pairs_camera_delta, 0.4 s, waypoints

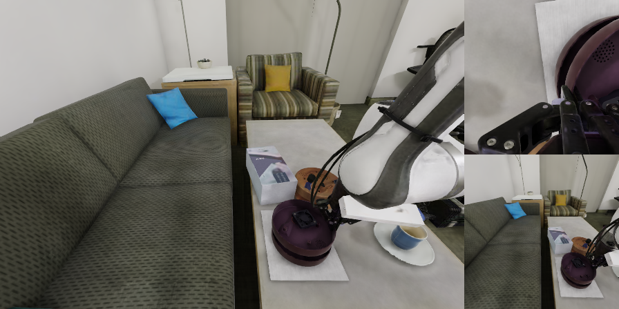R 279 198 512, -3 84 55, -98 -12 12, 4. Camera 547, -3 -83 -55

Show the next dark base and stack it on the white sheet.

position x=+5 y=+9 z=+6 rotation rx=+1.2 ry=+0.6 rz=-0.1 grip=-3
